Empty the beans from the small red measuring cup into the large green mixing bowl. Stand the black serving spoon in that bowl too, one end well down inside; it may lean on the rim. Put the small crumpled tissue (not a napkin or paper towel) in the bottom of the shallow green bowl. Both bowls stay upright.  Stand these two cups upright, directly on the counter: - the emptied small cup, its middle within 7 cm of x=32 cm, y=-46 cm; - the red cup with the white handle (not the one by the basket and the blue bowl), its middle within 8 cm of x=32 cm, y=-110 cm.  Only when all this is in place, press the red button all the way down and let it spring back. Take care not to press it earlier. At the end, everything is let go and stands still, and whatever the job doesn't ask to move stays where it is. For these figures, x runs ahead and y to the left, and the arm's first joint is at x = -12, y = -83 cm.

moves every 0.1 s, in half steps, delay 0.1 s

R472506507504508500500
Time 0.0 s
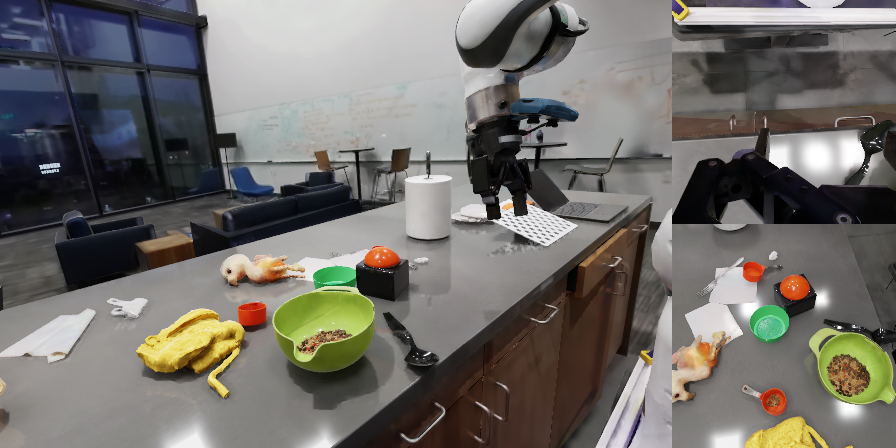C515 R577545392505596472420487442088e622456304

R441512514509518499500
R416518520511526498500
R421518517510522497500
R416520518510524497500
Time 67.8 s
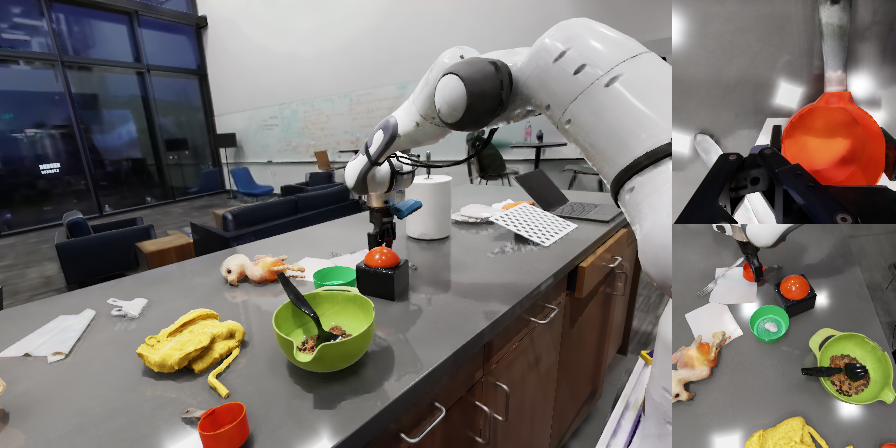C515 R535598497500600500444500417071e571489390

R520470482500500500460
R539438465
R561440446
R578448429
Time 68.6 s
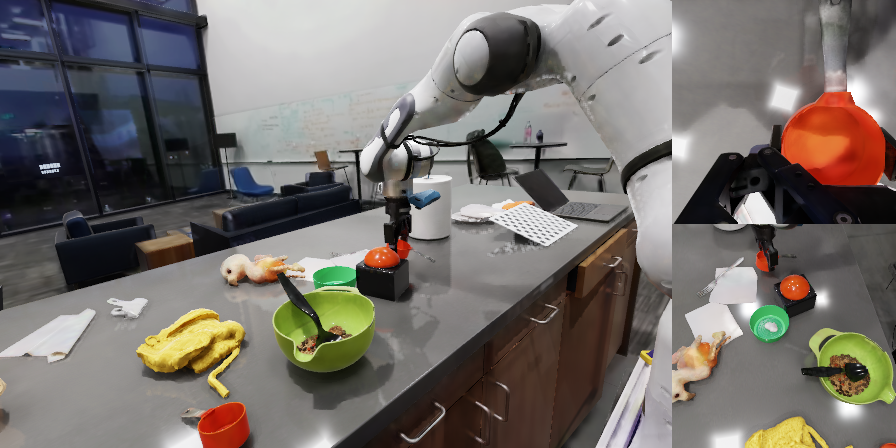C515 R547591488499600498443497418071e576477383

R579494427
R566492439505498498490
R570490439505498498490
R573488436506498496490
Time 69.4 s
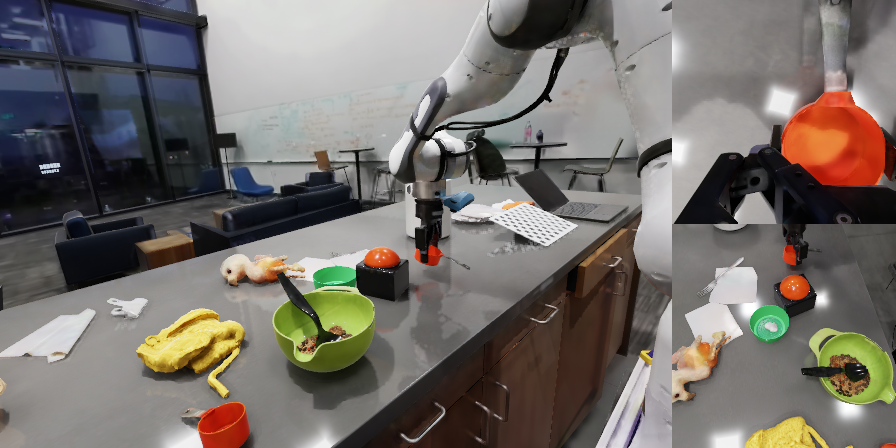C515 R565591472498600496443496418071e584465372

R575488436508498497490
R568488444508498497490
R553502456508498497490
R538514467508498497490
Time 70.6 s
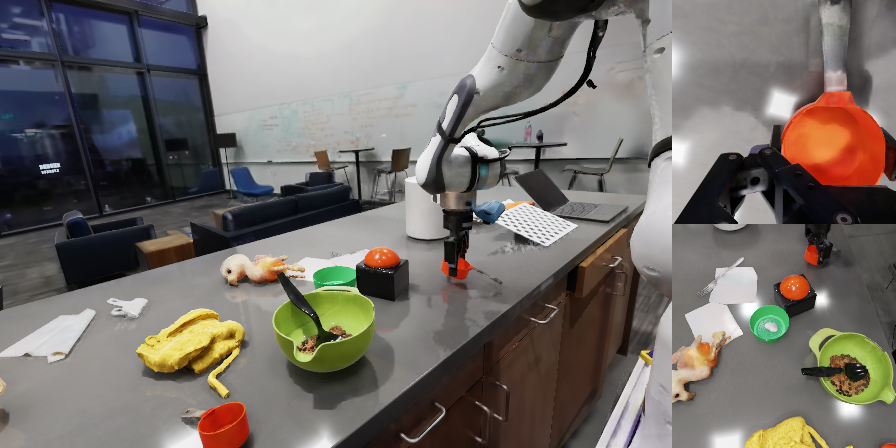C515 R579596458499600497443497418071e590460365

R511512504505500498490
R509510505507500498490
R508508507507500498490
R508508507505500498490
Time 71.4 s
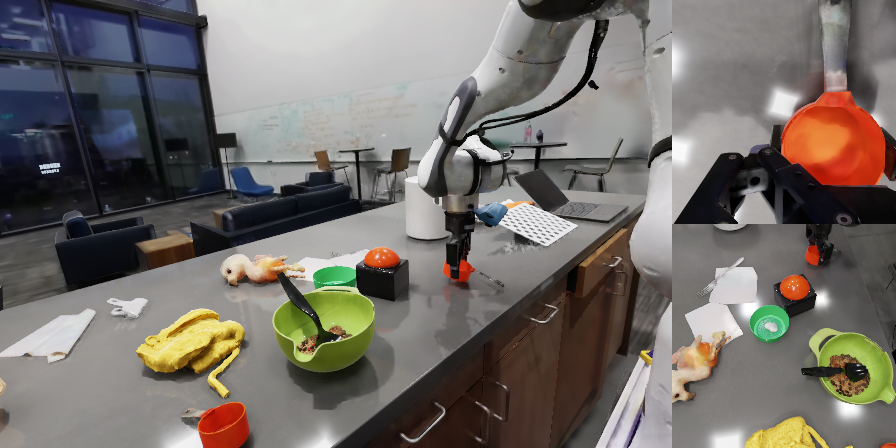C515 R579597458499600498443498418071e590460365

R506504502
R504500501
hold
hold
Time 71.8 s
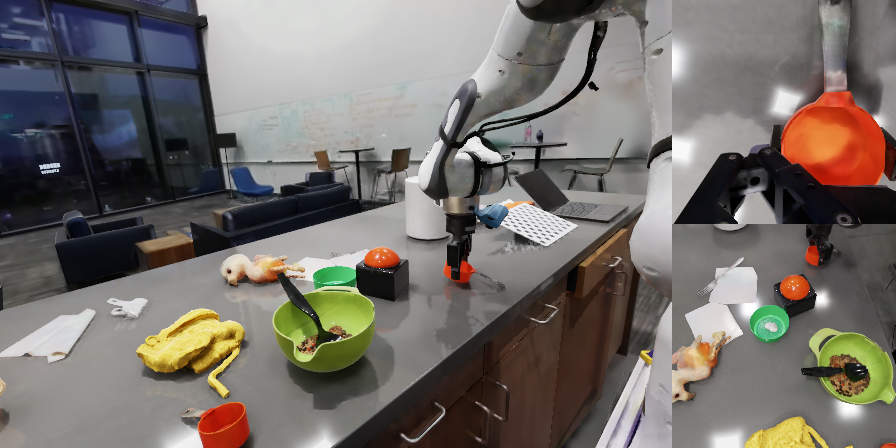C515 R580598459499600499443499418071e590460366

hold
hold
hold
R498498499500500500517
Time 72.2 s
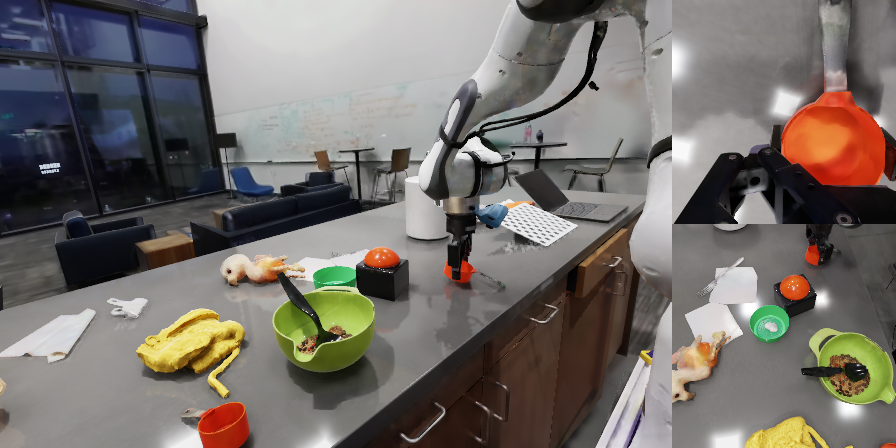C515 R580598459500600499444499417071e590460366

R498498499500500500517
R498498499500500500517
R498498499500500500512
hold
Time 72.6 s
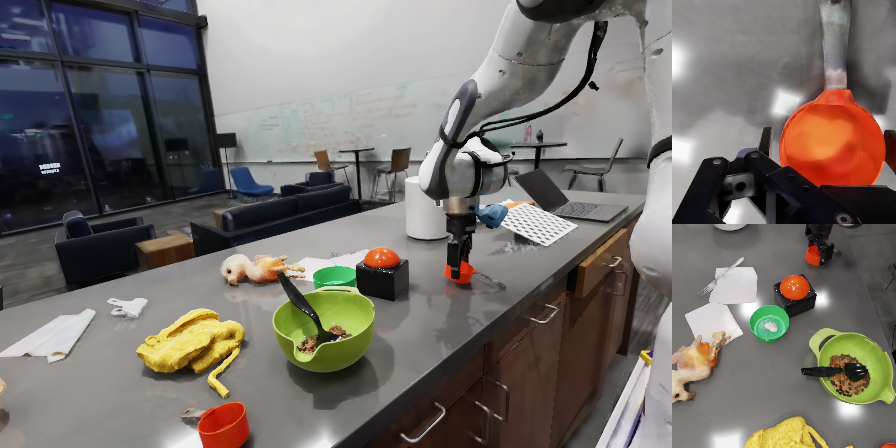C515 R580598459500600499444499417086e590460366

hold
hold
R498450499
R498402499
R462376492
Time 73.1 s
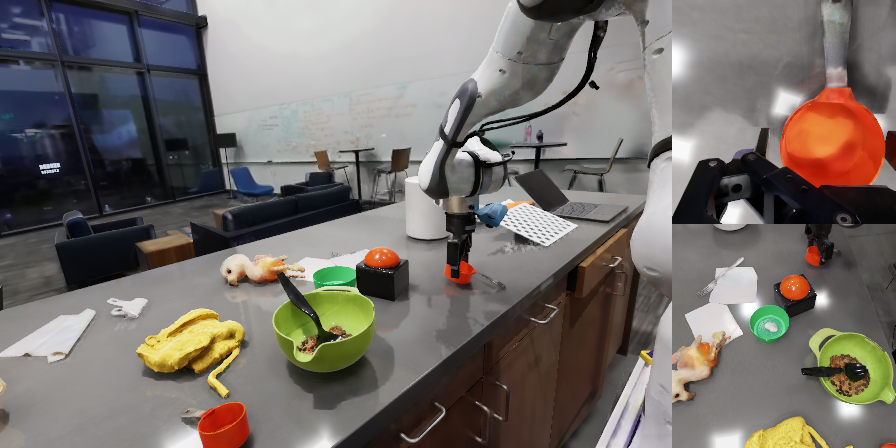C515 R580596459500600500444500417088e590460364

R427368483
R407394476
R404424472
R407448474
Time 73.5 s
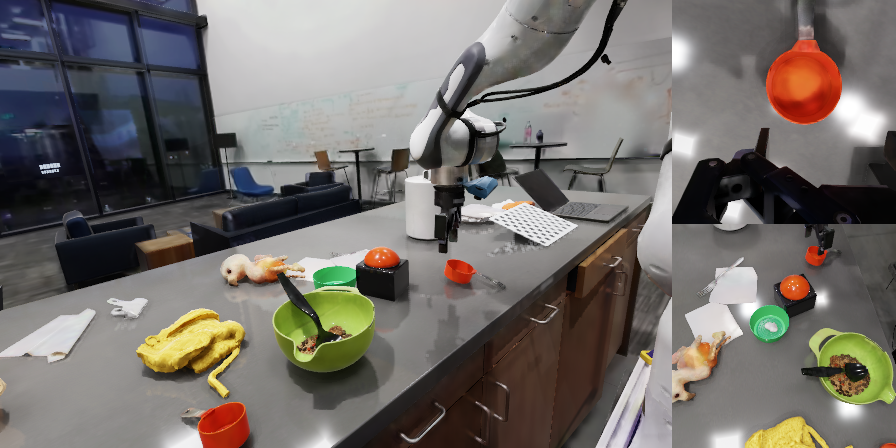C515 R571578459500600502444501417088e592455356

R437470480
R437470485
R435466486
R423458484
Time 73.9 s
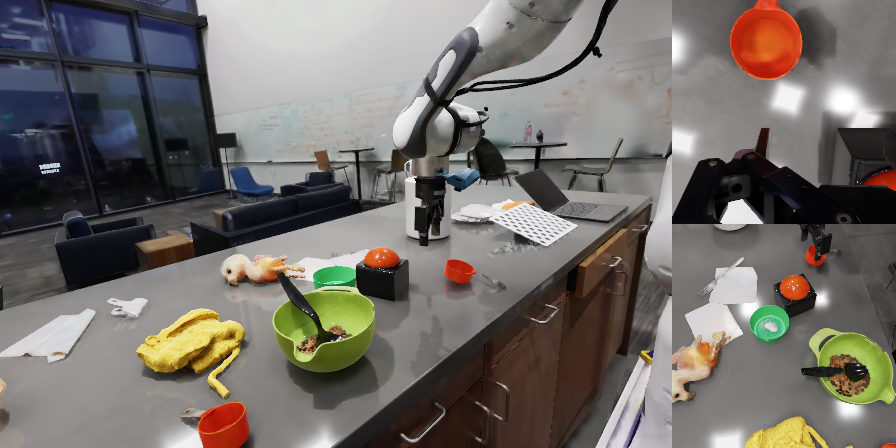C515 R559573456499600501444501417088e591455353

R437462487
R433462485
R431460485496502499500
R427458483
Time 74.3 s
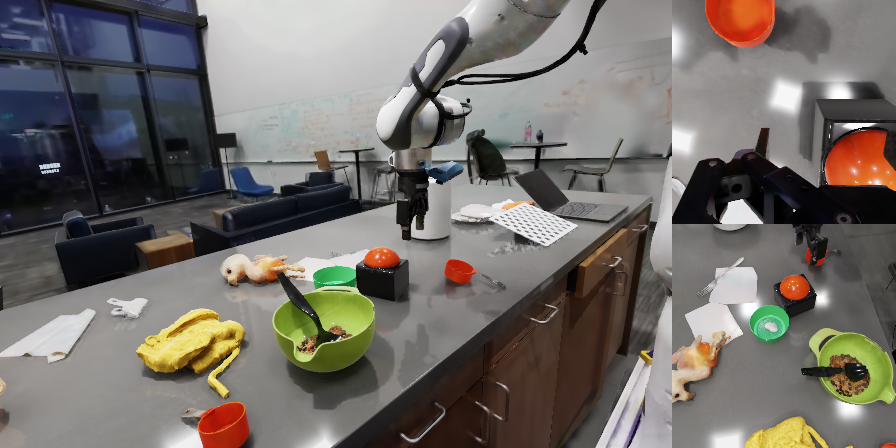C515 R548568455499600501444501417088e590454352

R437464485
R444468485
R453472489
R459476489
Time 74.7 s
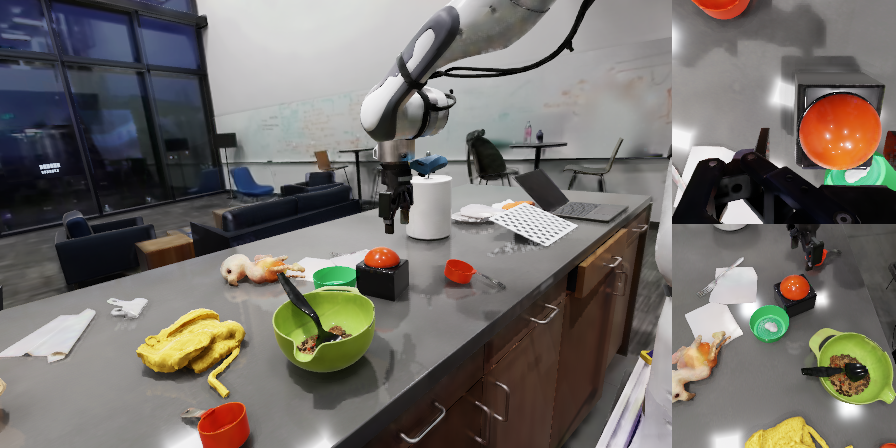C515 R538563454499600502444501417088e588454351

R463480490
R469484492
R472488494
R476490495
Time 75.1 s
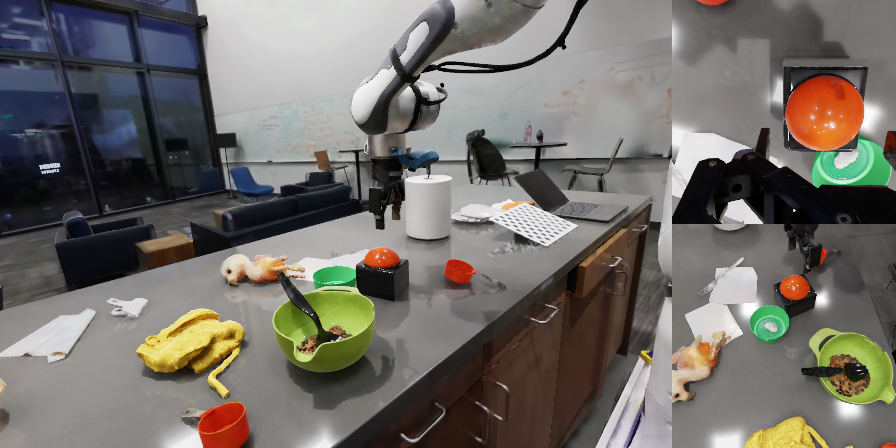C515 R533560453499600502444501417088e588454351

R478492496495502496500
R478494496495502496500
R478496496
R482500497
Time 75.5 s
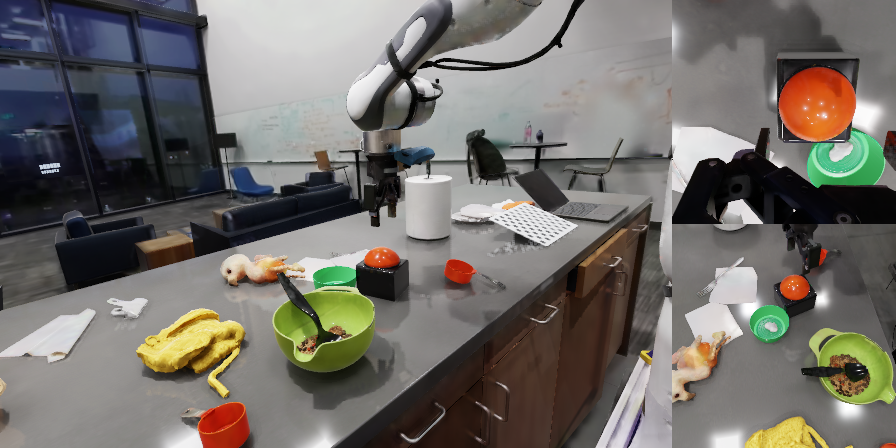C515 R531558452499600502443501418088e587454351

R487502500
R492504499
R494506500
R494506500
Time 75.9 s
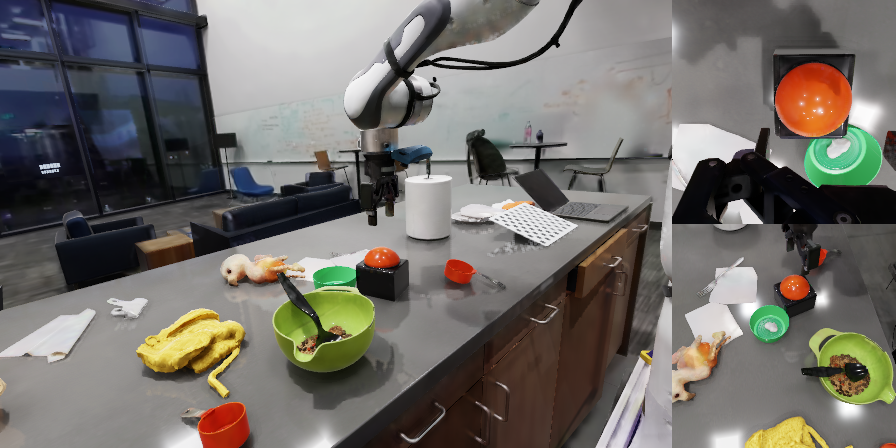C515 R529557452499600502443501418088e587455351

R494506500
R493504502
R497504503
hold
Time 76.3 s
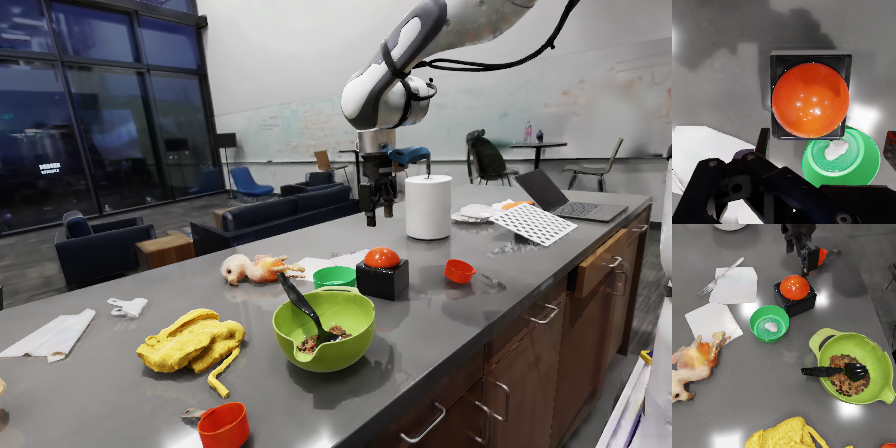C515 R528558451500600500443500418088e586455352

hold
R504498501
R503498499
hold
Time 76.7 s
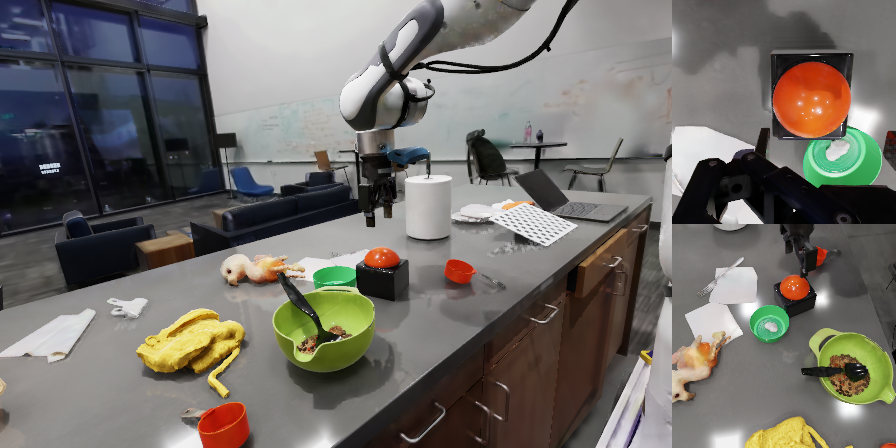C515 R528558452500600500443500418088e585455353

hold
hold
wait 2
R503514497499500502460
R503528497499500502460
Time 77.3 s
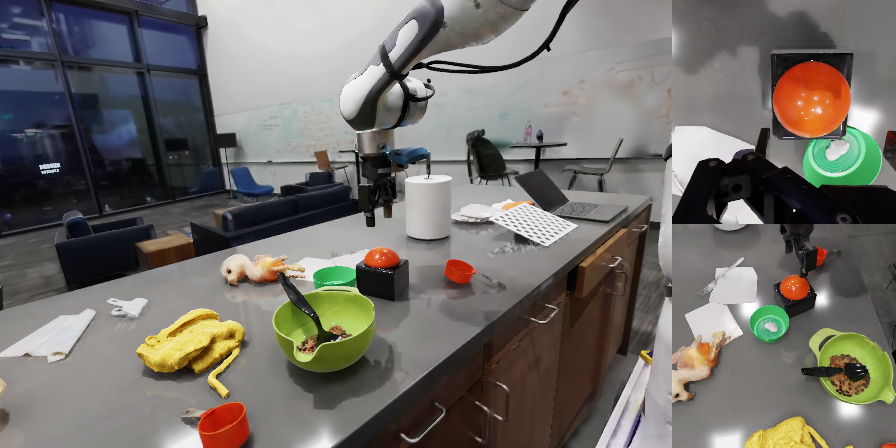C515 R528558452500600500443500418086e585456353

R503544497499500502460
R500554500501500503460
R497558503503500503460
R496556505503498503460
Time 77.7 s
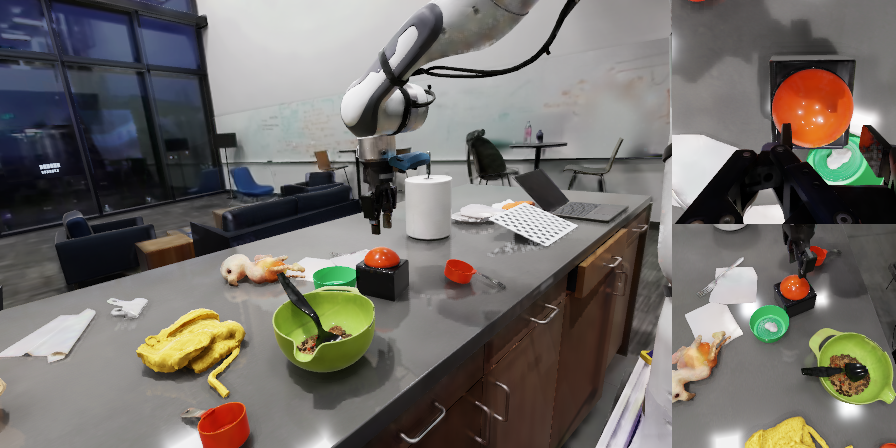C515 R529562451501600498442499418052e585456354

R497542503503498503460
R494536504503498503461
R494530504503498503470
R494528504502498505479
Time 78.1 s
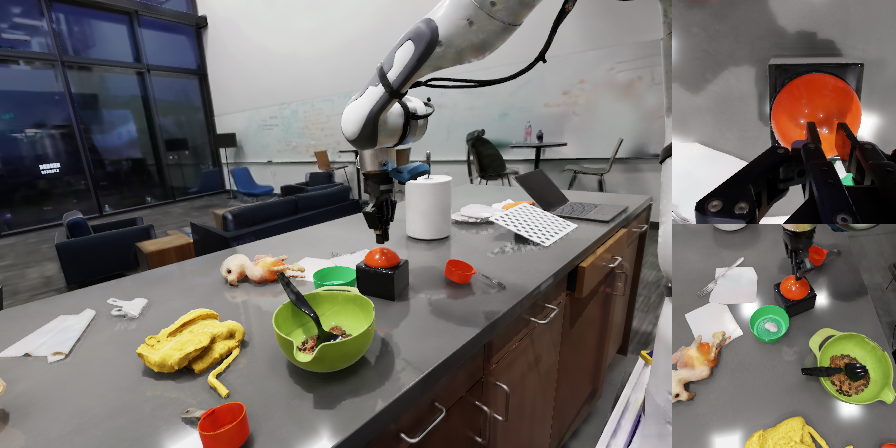C515 R529568451502600498442500418016e583457355

R496522505502500505488
R497524503
R497524503502500505500
R495528502502498505500
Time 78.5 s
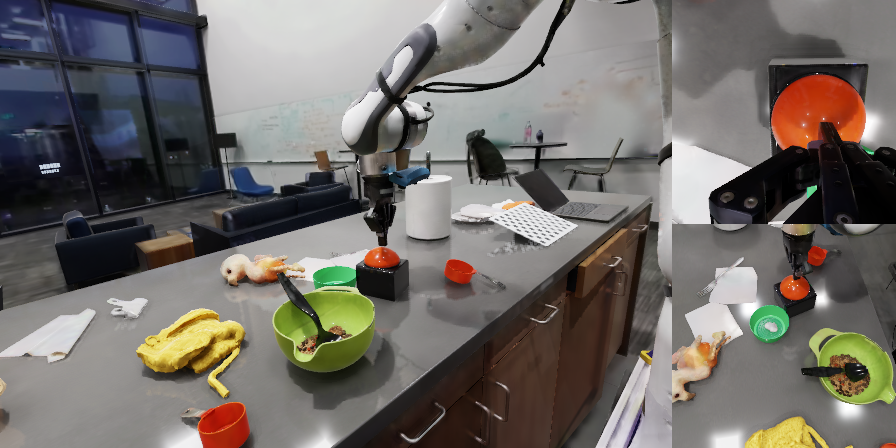C515 R530570452502600498442500418000e583457356

R493526502502498505500
R493520502502498505500
R493516502502498505500
R495514502502498505500
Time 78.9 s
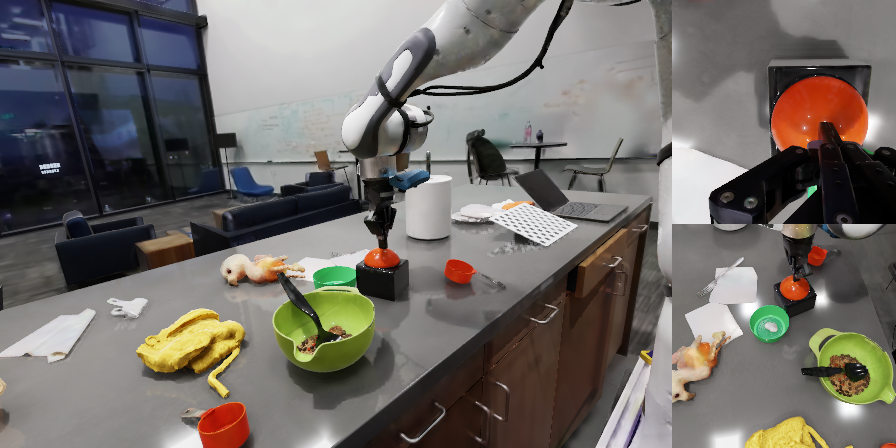C515 R530572451502600498442500418000e582458357

R495514502502498505500
R495514502502498505500
R496514500
R496512499
R496508499
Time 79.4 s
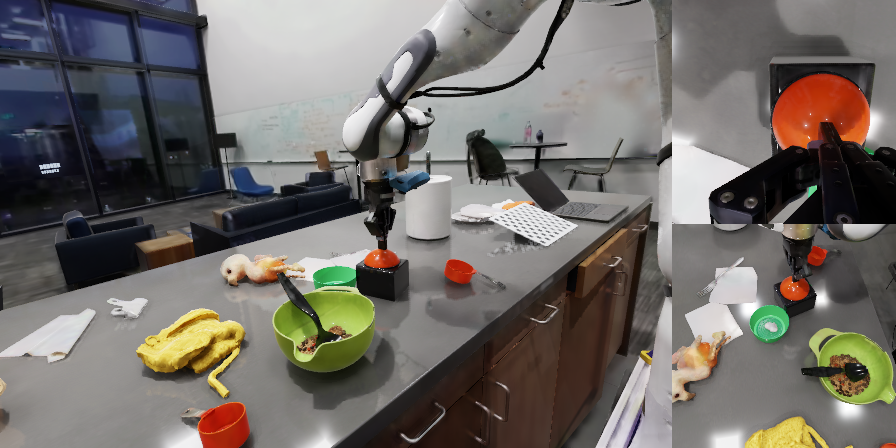C515 R529573452501600500443500418000e582458357

R497508497
R499508497
R499508497
R499508497
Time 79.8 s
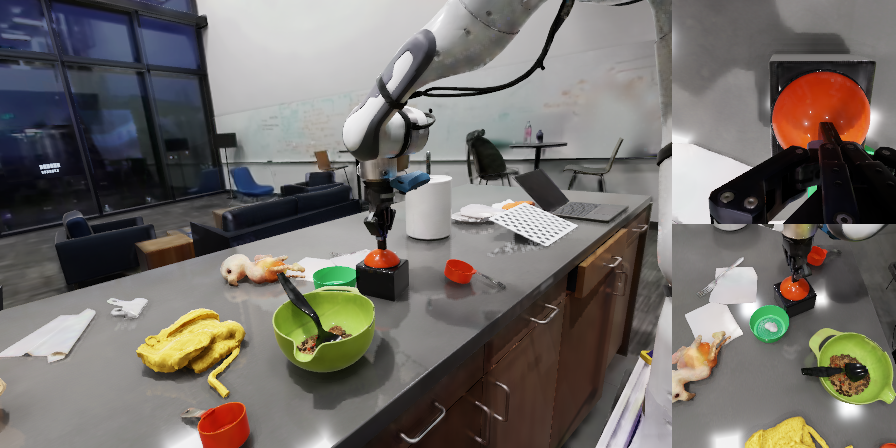C515 R529573452500600500443500418000e583458357

R499508497
R499508497
R499508497
R499508497
R499508497
R499476497500502500540
R499442497500502500540
R500410496500502500540
R500380494498502499540
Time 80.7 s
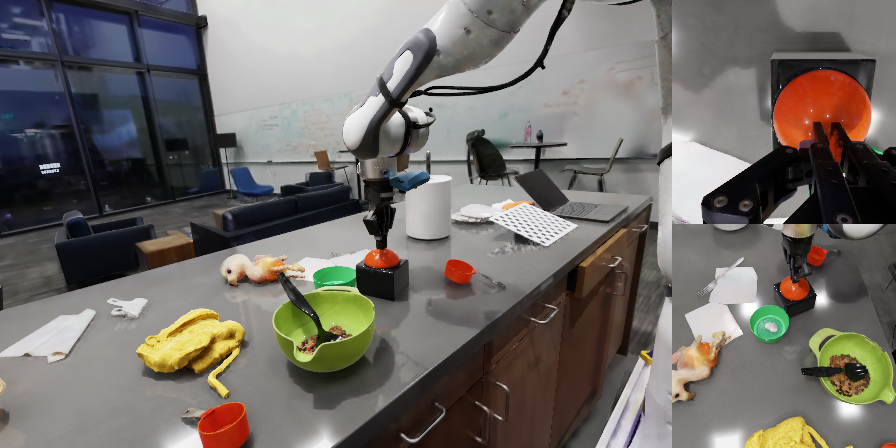C515 R529571453500600500443500418015e583457356

R502362490498502499540
R504356491498502499540
R505390491499502497540
R508428490497502497540
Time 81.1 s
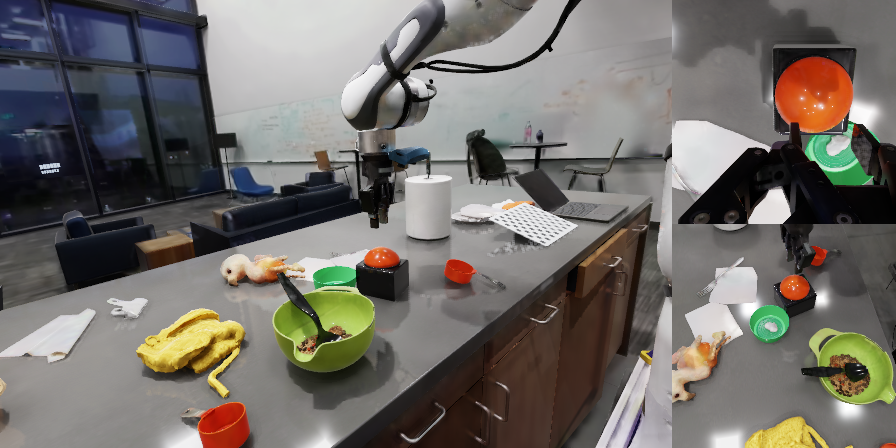C515 R528556453498600501443500418050e586455352

R508460490498502495534
R507478492496502494525
R507480492498502495517
R507480494498502495508
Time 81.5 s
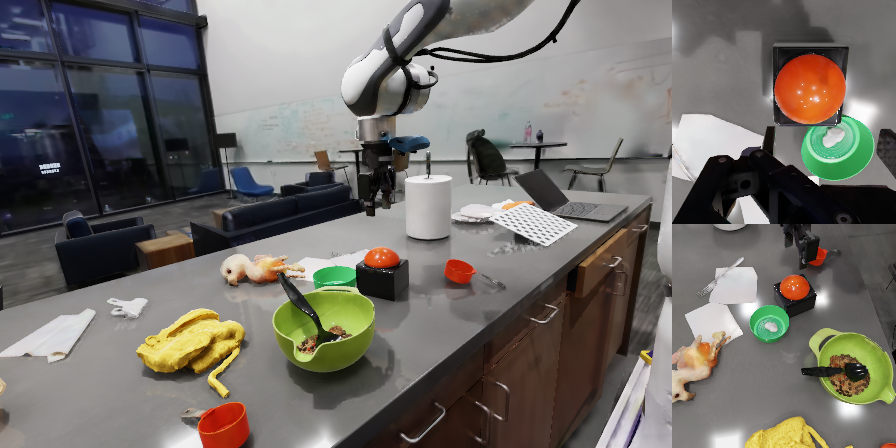C515 R528551452498600501444499417084e587454351

R506480496
R505482498
R504488500
R503494499
